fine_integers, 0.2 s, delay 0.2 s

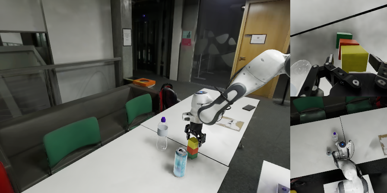R 523 -27 122, 0 0 -100, -96 27 0, 85. Camera 217 803 748, 61 -71 -35, -75 -66 1
52325,-2675,12170,18914,-25080,-50,8504

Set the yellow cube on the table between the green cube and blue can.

52326,-2641,12169,18912,-25083,-48,2295
